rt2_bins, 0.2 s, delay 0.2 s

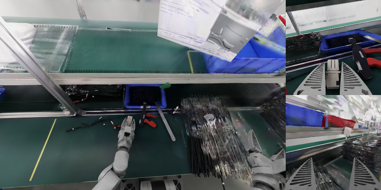R 254 -500 293, 70 -70 -14, -71 -70 0, 119. L 494 182 44, 90 -12 -41, -20 -97 -15, 48. Camera 160 149 830, 58 -8 -81, -6 -100 6

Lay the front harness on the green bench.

0 128 128 128 128 128 128 2 117 129 143 128 128 128 149
